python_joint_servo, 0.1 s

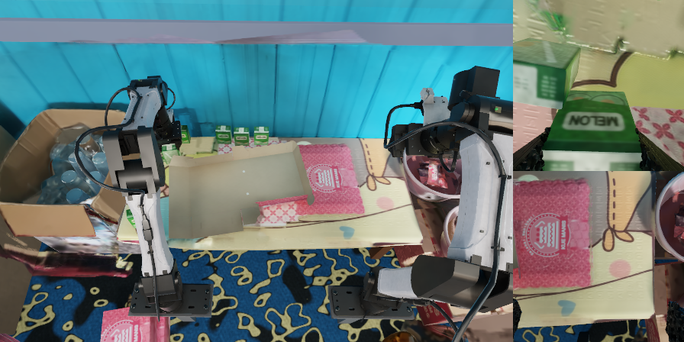R joints -14 77 99 -84 -5 -11, 277 -310 318, 47 -1 -88, -3 -100 0, 94. L joints 8 129 115 -75 0 -4, 439 322 89, 2 0 -100, 20 -98 0, 49. Camera -147 49 854, 55 -1 -83, 1 -100 1
right.servo_j([-0.244, 1.352, 1.734, -1.464, -0.095, -0.199])
right.gripper.move(0.094)
left.servo_j([0.135, 2.254, 2.008, -1.304, 0.003, -0.074])
left.gripper.move(0.049)

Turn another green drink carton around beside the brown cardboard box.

left.servo_j([0.132, 2.187, 2.204, -1.491, 0.002, -0.076])
left.gripper.move(0.043)
